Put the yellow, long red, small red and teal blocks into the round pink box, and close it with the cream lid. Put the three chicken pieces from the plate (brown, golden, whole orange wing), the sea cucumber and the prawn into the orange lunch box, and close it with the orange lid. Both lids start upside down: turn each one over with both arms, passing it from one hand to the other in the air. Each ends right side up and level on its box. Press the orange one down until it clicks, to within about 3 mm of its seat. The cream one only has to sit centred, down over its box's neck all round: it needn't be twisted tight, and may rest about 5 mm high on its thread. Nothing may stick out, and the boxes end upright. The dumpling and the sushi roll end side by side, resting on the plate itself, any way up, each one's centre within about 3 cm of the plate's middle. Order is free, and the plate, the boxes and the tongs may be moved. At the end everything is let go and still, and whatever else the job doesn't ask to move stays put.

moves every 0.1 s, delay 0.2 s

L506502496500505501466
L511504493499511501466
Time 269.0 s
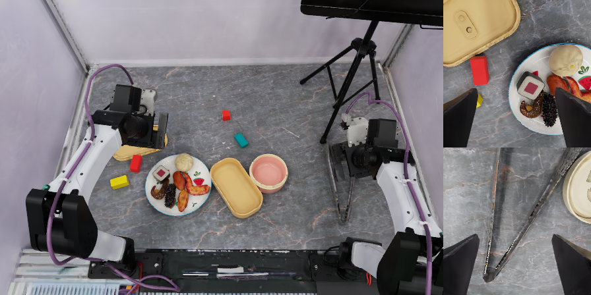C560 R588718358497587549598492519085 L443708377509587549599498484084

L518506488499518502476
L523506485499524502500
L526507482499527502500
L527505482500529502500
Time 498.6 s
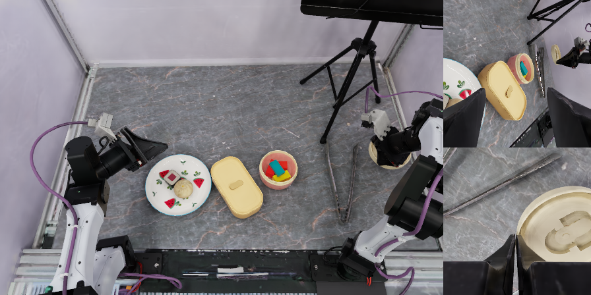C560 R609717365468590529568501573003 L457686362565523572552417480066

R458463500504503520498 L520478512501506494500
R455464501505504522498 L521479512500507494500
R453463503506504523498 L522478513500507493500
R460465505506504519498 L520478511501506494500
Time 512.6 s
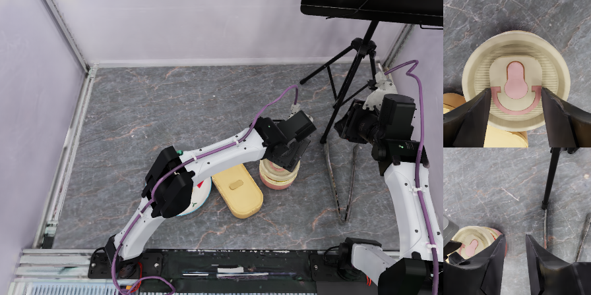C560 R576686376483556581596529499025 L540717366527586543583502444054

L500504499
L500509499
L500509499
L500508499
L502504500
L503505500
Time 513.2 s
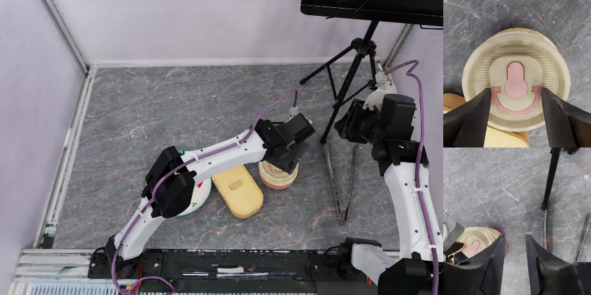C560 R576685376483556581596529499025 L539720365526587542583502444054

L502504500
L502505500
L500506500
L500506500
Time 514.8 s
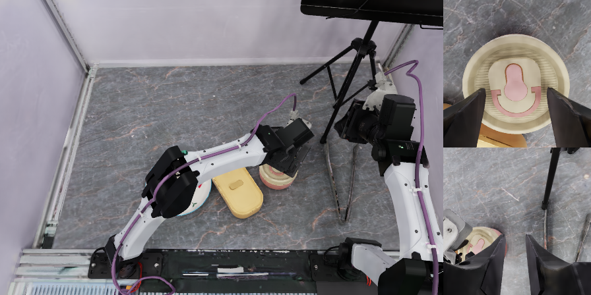C560 R576686376483556581596529499025 L540724366528586544583502444066

R509510484491499495500 L497492497
R514517471486499492500 L497489497
R517521461481498488500 L497486497
R513514468486497490500 L497486497
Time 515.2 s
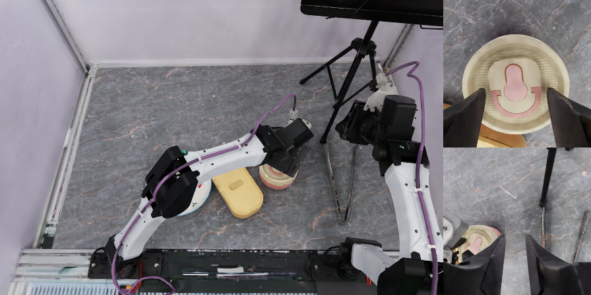C560 R578687374485559579596528498025 L540724366528586544583501445066

R515513466485497489500 L493472498
R516511465485496488500 L491457499499499500500
R514508470487497489500 L491455500
R514507470487497489500 L483452501501498497500
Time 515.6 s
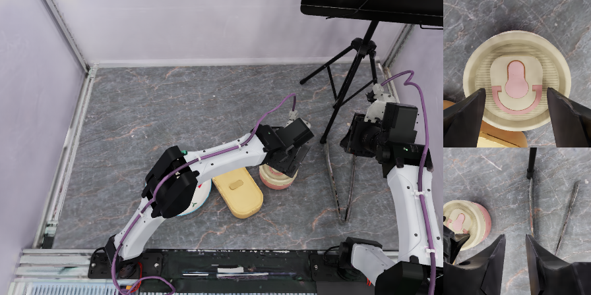C560 R582694364489572568598519495025 L538724365524587542584503445066

R514507471487497490500 L470457499501497497500
R515508469486497489500 L459460498500495497500
R515512470486497489500 L453465498500494497500
R513515471486496489500 L452472500500494497500
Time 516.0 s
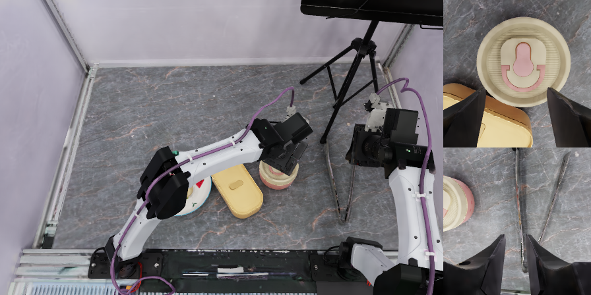C560 R584698358493580560599512495025 L534716363524588542584503445066

R512519472486496490500 L452480498500494497500
R509517477488497492500 L469484500500496497500
R506514481490498495500 L472483501501496496500
R504508487493498497500 L472482502502496495500
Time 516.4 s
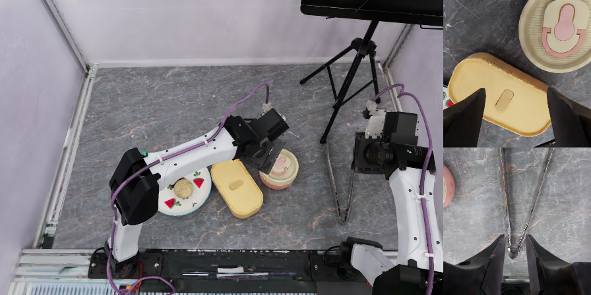C560 R588702351500586551600502497025 L516711361519589542587504451066

R503505490495498498500 L461485499501495496500
R502504490495498498500 L471483502501496495500
R502504490495499498500 L473480503502496494500
R501504491495499499500 L471483502502497495500
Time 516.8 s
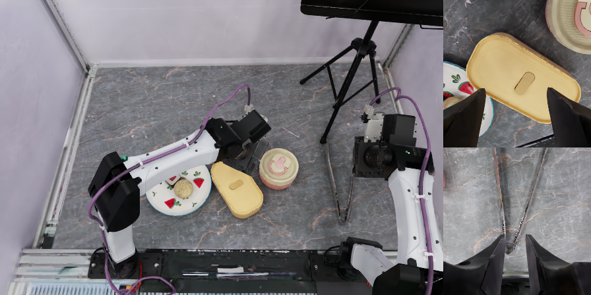C560 R589703350501587550600500497025 L507710360517589542589505454066

R501503494497499499500 L461488497500497497500
R500502497 L471487500501498496500
L471485500501498496500
L469487498501499497500
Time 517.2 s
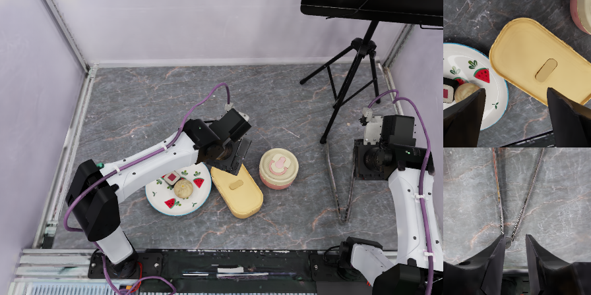C560 R589703348502589546600499498025 L496708359516589544591504459066

L460490496500498498500
L469489498
L469487498500499498500
L468490496499499499500
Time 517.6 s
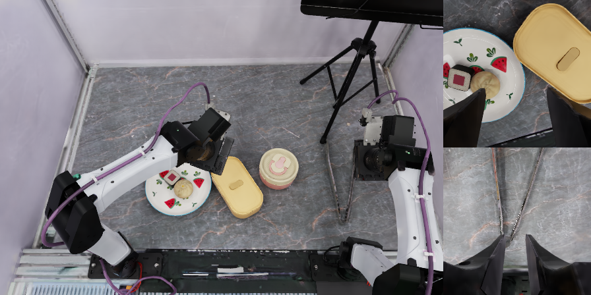C560 R589704348502589546600499499025 L485706358515588545593503464066

L463494494
L465493494498499500500
L473495495499500500500
L479498495499501500500
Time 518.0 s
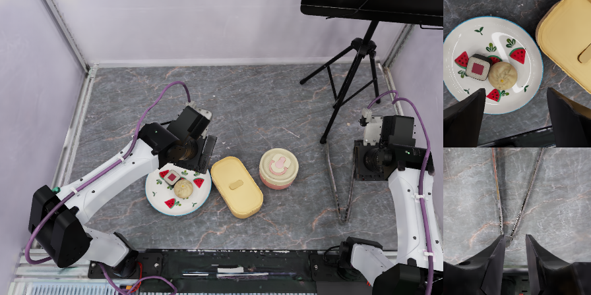C560 R589704348502589546600499499025 L475704358514588546595502468066

L482503495498501500500
L484502496
L487499497499501499500
L490498498
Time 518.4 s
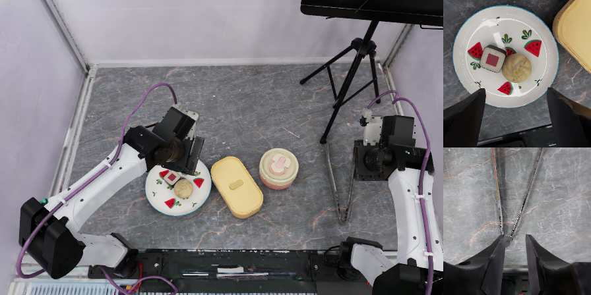C560 R589704348502589546600499499025 L468704357512588546595503470066

L491497499499501498500
L491498499
L492499499499501499500
L494498499
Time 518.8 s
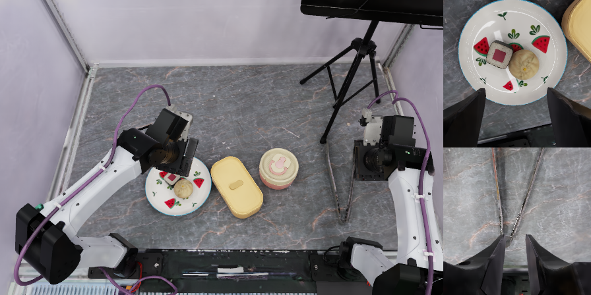C560 R589704348502589546600499499025 L464705356511588545596503471066

L497497499
L499496500
L499496500
L499496500
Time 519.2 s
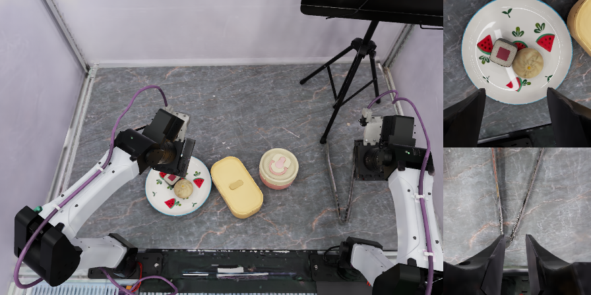C560 R589704348502589546600498499025 L462706356511589545596503472066

L500496500
L500497500
L501497500
L501497501
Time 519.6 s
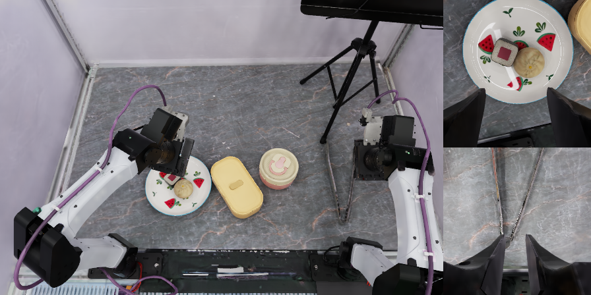C560 R589704348502589546600498499025 L462706356511589545596502471066

L501497501
L501497502
L501497502
L501497502
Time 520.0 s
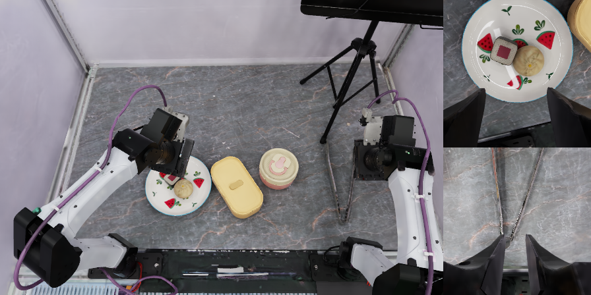C560 R589704348502589546600498499025 L462706356512589544595502470066

L501497502
L501497502
L501497502
L501498501
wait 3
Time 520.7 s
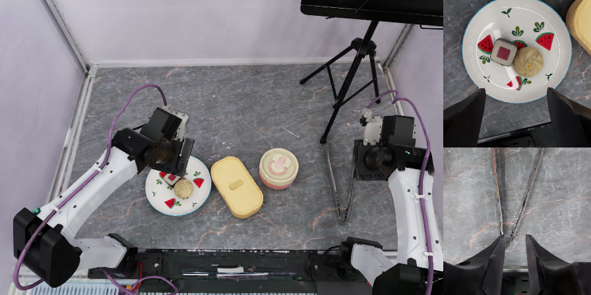C560 R589704348502589546600498499025 L462705356512589545595502470066

hold
hold
hold
hold
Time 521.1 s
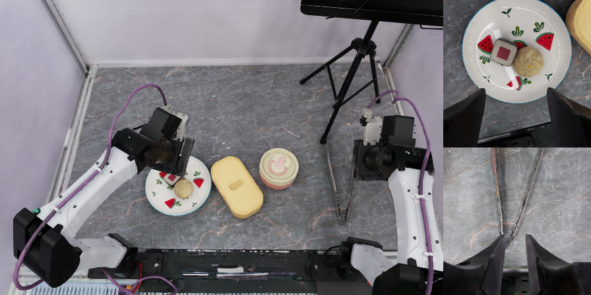C560 R589704348502589546600498499025 L462705356512589545595502470066

done
